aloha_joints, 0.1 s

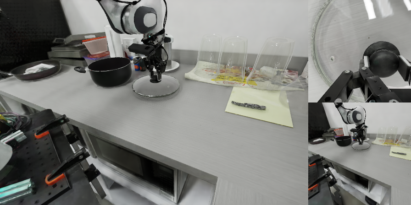R joints 3 41 5 -103 -6 145 7, 644 94 66, 0 2 -100, -8 100 2, 46. Camera 191 -451 376, 52 66 -54, 75 -65 -7
[0.051, 0.723, 0.087, -1.795, -0.101, 2.524, 0.119, 0.53]

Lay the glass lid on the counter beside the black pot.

[0.068, 0.770, 0.070, -1.751, -0.122, 2.526, 0.125, 0.07]
